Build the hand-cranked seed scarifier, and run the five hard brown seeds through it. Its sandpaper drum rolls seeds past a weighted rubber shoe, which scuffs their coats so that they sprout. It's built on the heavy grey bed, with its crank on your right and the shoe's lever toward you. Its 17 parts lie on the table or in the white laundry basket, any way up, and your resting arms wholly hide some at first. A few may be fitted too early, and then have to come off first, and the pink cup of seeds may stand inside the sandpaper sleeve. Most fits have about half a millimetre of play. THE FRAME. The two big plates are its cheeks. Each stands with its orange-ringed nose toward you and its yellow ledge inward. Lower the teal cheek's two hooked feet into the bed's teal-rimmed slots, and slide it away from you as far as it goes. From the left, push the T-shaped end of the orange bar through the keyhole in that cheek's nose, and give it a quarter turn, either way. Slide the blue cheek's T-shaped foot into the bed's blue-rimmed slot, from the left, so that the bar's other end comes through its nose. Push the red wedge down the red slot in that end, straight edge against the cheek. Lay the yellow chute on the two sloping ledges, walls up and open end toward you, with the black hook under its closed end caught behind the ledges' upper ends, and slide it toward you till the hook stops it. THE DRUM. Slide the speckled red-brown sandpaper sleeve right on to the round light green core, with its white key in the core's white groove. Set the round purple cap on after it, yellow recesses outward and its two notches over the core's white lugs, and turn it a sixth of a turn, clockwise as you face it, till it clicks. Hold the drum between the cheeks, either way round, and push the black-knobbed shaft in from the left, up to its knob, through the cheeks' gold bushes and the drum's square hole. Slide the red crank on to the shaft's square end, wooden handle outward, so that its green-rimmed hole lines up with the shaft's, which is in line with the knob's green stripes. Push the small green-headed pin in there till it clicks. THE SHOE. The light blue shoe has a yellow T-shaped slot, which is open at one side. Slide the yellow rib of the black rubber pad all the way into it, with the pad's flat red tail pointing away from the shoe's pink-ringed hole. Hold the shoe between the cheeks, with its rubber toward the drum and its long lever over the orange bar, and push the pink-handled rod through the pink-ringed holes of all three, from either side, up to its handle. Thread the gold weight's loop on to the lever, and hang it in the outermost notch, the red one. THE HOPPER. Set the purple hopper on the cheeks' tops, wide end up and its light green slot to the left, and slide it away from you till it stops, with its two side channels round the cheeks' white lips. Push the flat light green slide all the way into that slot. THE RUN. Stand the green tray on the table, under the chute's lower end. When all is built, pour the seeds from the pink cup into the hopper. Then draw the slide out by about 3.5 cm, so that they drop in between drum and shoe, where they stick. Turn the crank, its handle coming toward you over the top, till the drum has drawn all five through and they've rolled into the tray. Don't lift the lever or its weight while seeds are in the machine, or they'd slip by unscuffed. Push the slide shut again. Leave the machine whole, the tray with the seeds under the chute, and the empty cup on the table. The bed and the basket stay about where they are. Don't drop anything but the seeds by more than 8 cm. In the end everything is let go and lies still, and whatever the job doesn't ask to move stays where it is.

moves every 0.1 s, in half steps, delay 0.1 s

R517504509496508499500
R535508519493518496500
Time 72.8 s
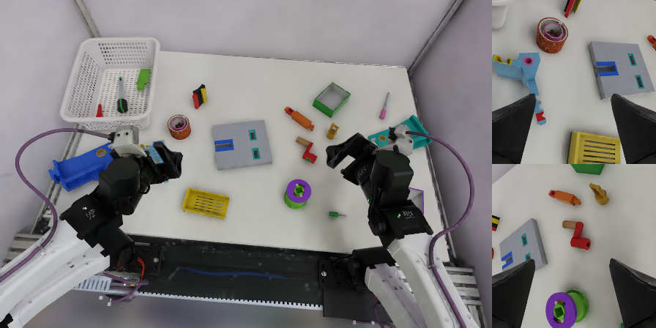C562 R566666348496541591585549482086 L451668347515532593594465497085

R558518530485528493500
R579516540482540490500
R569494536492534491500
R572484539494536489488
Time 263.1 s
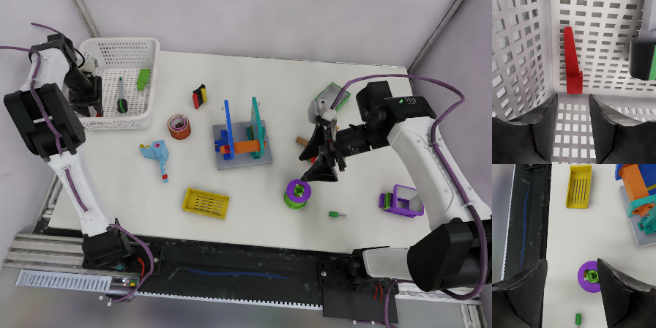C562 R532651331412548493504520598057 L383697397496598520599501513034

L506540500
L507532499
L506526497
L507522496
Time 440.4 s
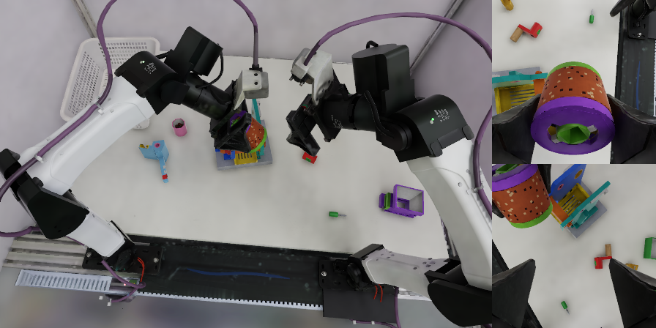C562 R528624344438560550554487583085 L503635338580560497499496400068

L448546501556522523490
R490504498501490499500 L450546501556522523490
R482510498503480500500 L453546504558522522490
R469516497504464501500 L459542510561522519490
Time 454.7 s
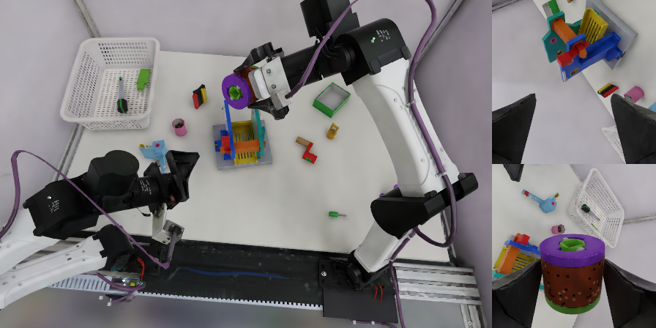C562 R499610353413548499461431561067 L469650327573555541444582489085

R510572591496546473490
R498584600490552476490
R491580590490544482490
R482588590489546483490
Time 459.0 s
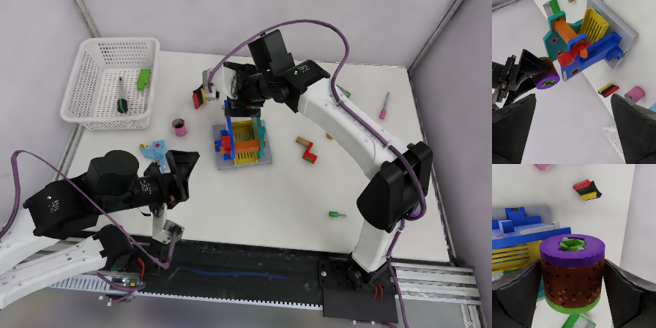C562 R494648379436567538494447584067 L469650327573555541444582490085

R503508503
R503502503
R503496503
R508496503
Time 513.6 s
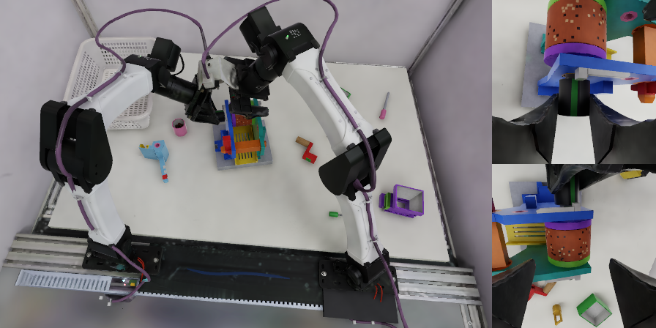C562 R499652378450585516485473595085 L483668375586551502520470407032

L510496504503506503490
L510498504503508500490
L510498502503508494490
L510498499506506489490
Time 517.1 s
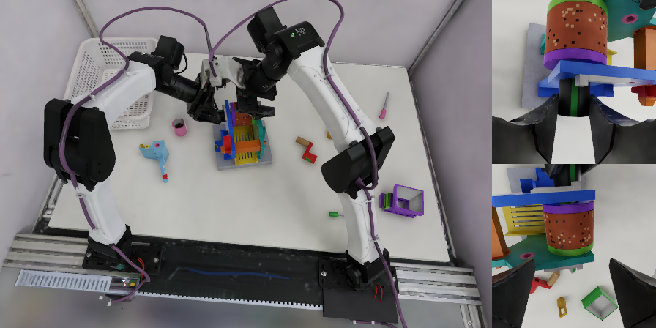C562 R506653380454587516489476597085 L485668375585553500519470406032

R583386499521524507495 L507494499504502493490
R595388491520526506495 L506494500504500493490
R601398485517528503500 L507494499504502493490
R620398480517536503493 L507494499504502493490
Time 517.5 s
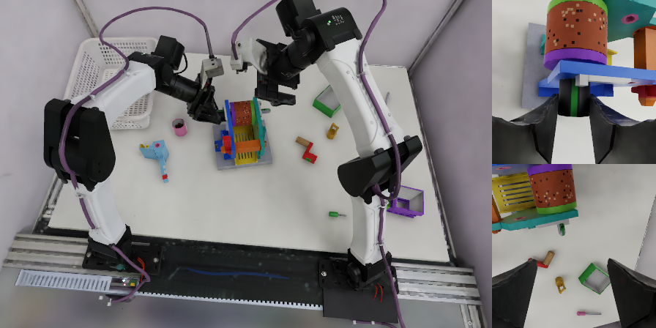C562 R519639380455585528500469595081 L485668375585553500519470406032

R639386473520542503493 L506494500504502493490
R603400474518532504490 L504494499504500493490
R589422468514528503494 L506494500504500493490
R579448472508528503500 L507494499504502493490
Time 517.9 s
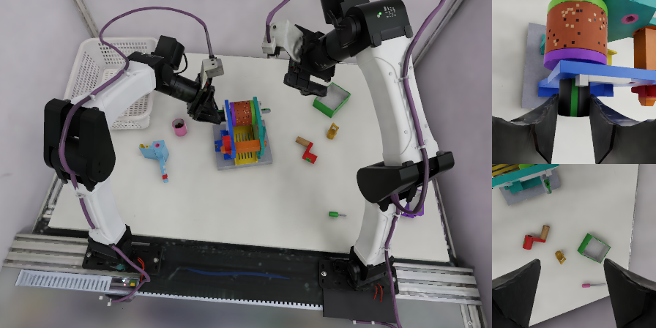C562 R536627378460582541515462591069 L485668375585553500519470406032

R578460477507528501500 L507494499504502493490
R591484481500534500492 L507494499504502493490
R588502484497534500492 L506494500504500493490
R564508488496528501494 L506494500504502493490
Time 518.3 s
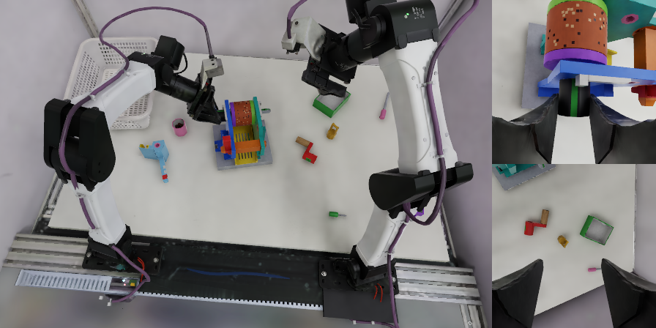C562 R548628375466584542525465590062 L485668375585553500519470406032

R545526500496524501493 L506494500504500493490
R528536512497520503494 L507494499504502493490
R524554513491518503500 L507494499504502493490
R521530516500516503500 L507494499504502493490
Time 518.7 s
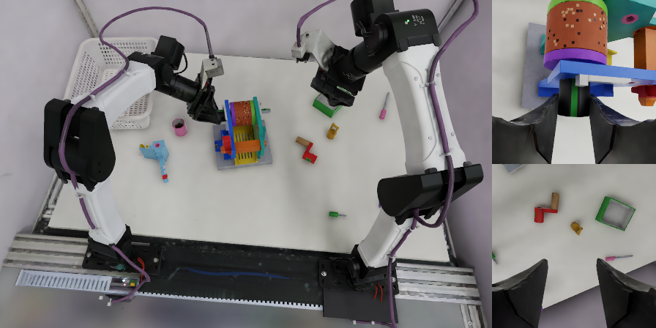C562 R553639373471590534532476592056 L485668375585553500519470406032

R515528519501514504500 L506494500504500493490
R510540516499514504500 L506494500504500493490
R510558513494512503500 L506494500504502493490
R508538511497512503500 L507494499504502493490
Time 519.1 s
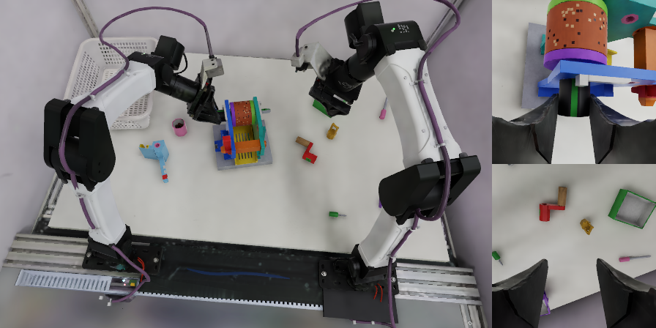C562 R555650373473592527536483592056 L485668375585553500519470406032

R508538511499512504500 L507494499504502493490
R507546510496512504500 L507494499504502493490
R508570503490512504500 L506494500504500493490
R506550503493510504500 L506494500504500493490
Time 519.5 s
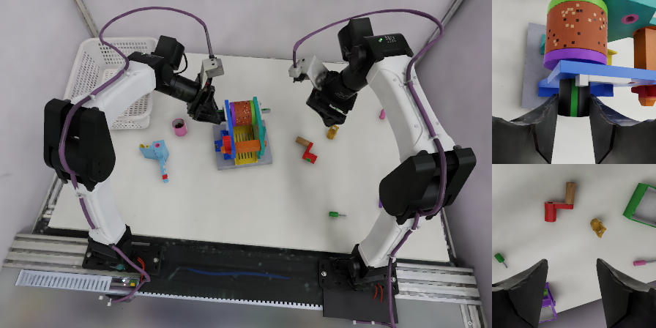C562 R556660372475594521538490592056 L485668375585553500519470406032

R504552501494510506500 L504494499504500493490
R503556500494510506500 L506494500504502493490
R504574490489510506500 L507494499504502493490
R503554494491510506500 L507494499504502493490
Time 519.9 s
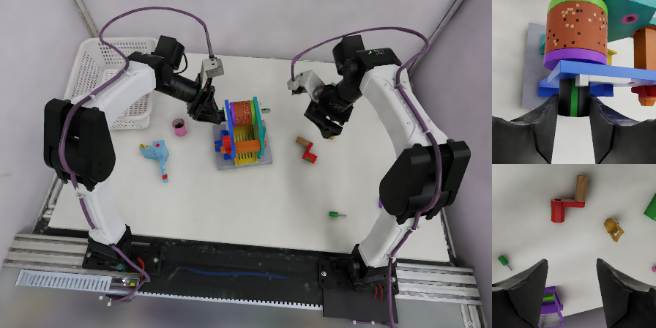C562 R557671369476596514541497591056 L485668375585553500519470406032

R501552496494510506500 L507494499504502493490
R500554492493510507500 L504494499504502493490
R502564484489510506500 L506494500504502493490
R502544490491510506500 L507494499504502493490
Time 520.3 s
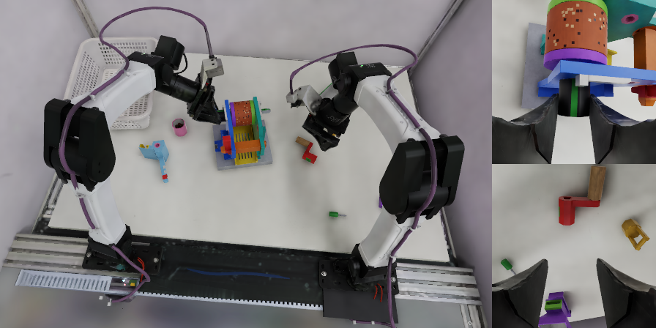C562 R558681365477597507543503590056 L485668375585553500519470406032

R496536501497508506500 L507494499504502493490
R491532506500508506500 L507494499504502493490
R489534503500506506500 L507494499504502493490
R489532503500506506500 L507494499504502493490
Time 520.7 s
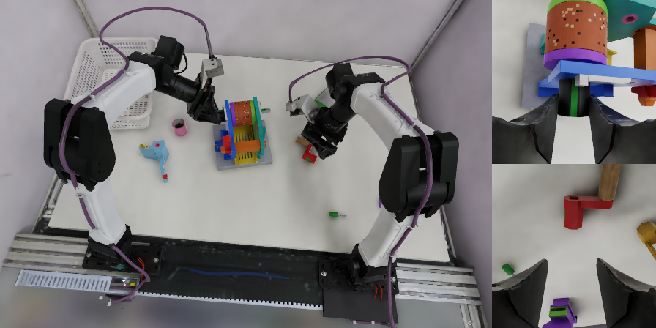C562 R558687363477597505544506590056 L485668375585553500519470406032

R487526504500504506500 L506494500504502493490
R487520507501504507500 L506494500504502493490
R486518508503504506500 L507494499504502493490
R486518508503504506500 L507494499504502493490
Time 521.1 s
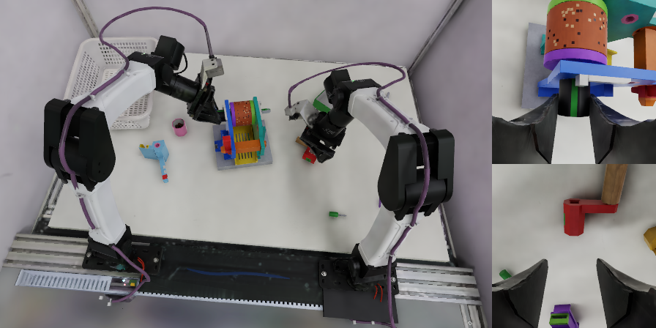C562 R558691363477597505545506589056 L485668375585553500519470406032

R484518507501504504500 L507494499504502493490
R484516507 L506494500504502493490
R486510506 L506494500504502493490
R489506503 L507494499504502493490
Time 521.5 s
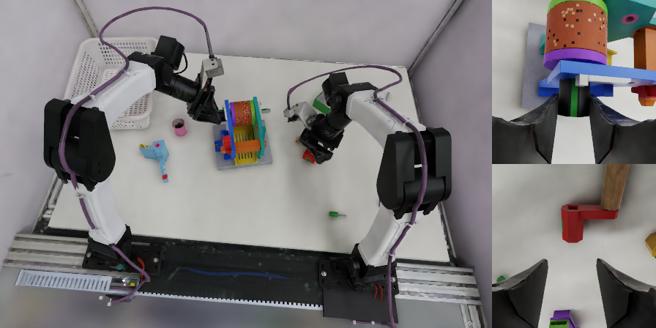C562 R557693364477597505545506589056 L485668375585553500519470406032

R491502503 L507494499504502493490
R491500503 L507494499504502493490
R491500503 L506494500504500493490
R491498503 L506494500504502493490
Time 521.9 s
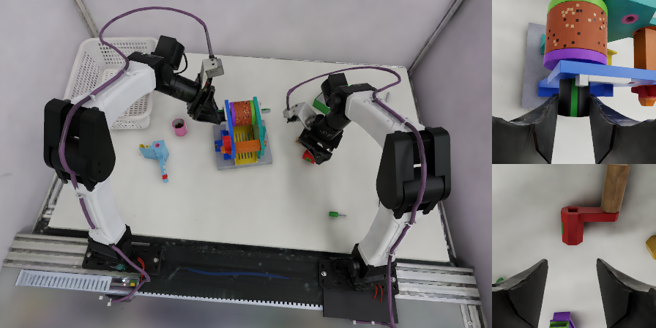C562 R557694364477597505546506589056 L485668375585553500519470406032

R491498503 L507494499504502493490
R493498501 L507494499504502493490
R493500501 L507494499504502493490
R496500501 L506494500504500493490
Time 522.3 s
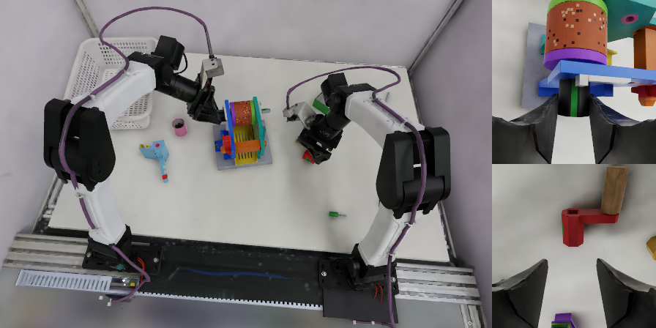C562 R556694364475597506547507588056 L485668375585553500519470406032

L506494500504500493490
L506494500504502493490
L507494499504502493490
L507494499504502493490
R499512501 L507494499504502493490
R494526503 L506494500504500493490
R491536503 L506494500504500493490
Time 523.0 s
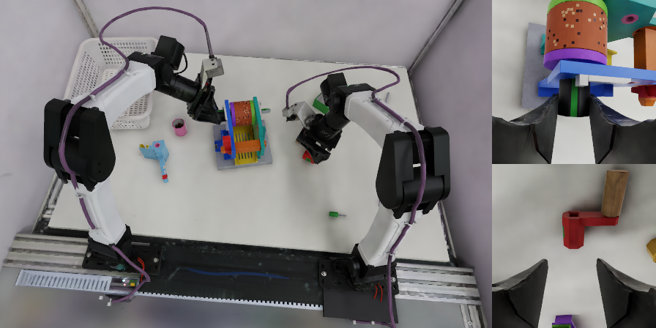C562 R555694365475597506547506588056 L485668375585553500519470406032

R492542500 L506494500504502493490
R491536503 L506494500504502493490
R494530506 L506494500504502493490
R496524507 L507494499504502493490
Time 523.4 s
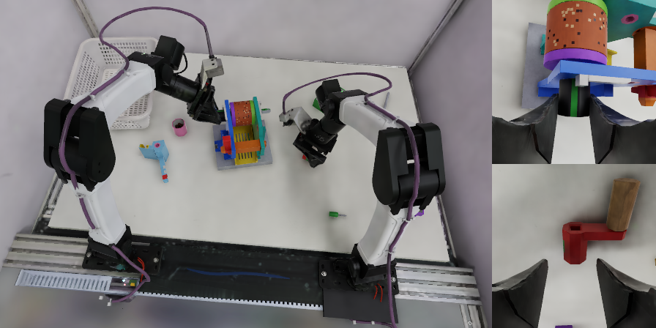C562 R554700364475597505546507588056 L485668375585553500519470406032

R496522504 L507494499504502493490
R497516503 L507494499504502493490
R500510500 L507494499504502493490
R500504500 L507494499504502493490
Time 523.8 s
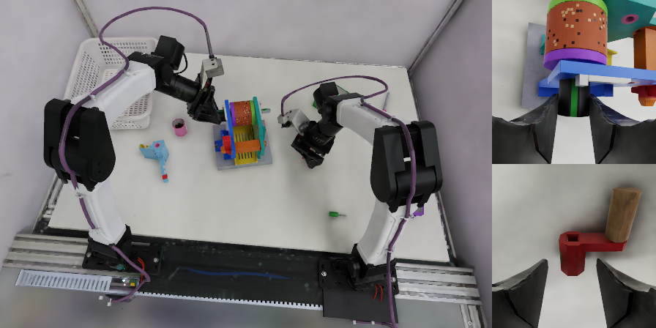C562 R553703365475597506546507588056 L485668375585553500519470406032

L507494499504502493490
R503502497 L506494500504500493490
R501502496 L506494500504500493490
R501502496 L506494500504502493490
R503502497 L506494500504502493490
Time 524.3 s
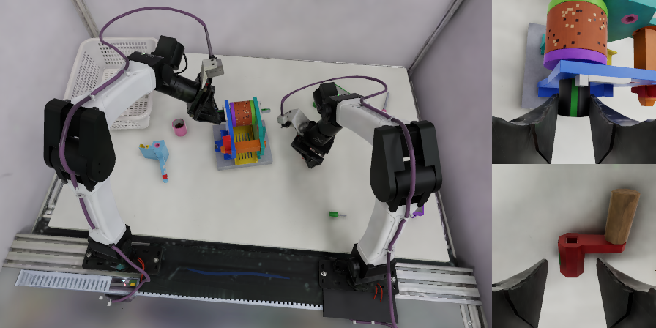C562 R553703365475597506546507588056 L485668375585553500519470406032

R501500499500500500460 L507494499504502493490
R501500501501500501460 L507494499504502493490
R501498501501500501460 L507494499504502493490
R501498501500500500475 L504494499504502493490
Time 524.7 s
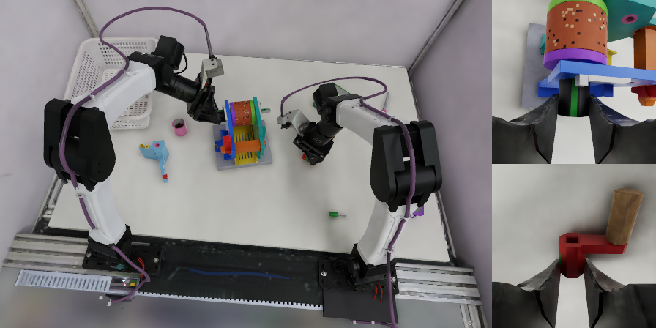C562 R553703365475597506546507588025 L485668375585553500519470406032

R501498501500500500475 L506494500504502493490
R500498500500500500475 L507494499504502493490
R501486501 L507494499504502493490
R500472500 L507494499504502493490
R500452500 L506494500504502493490
R499432501 L507494499504502493490
R500422506 L507494499504502493490
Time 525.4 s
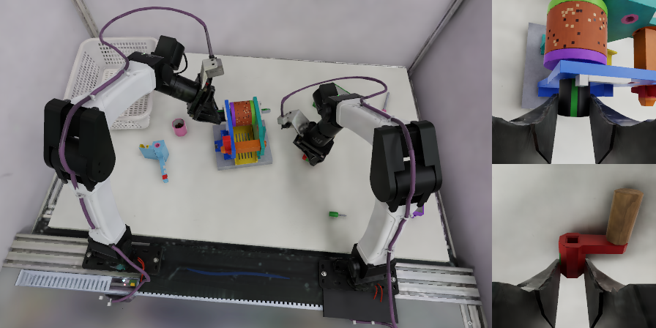C562 R553702364475597503547509588025 L485668375585553500519470406032

R500422506 L507494499504502493490
R500436503506500503490 L506494500504500493490
R500452500 L506494500504502493490
R499464501 L506494500504502493490
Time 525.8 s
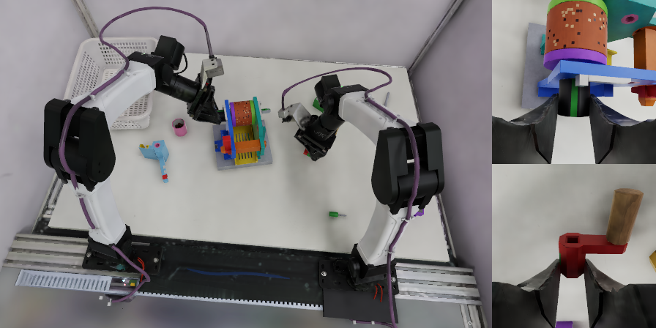C562 R553696364475597504547508588025 L485668375585553500519470406032

R499468504 L507494499504502493490
R497468506507498501490 L507494499504502493490
R497470508507498501490 L507494499504502493490
R497476508507498501490 L506494500504502493490
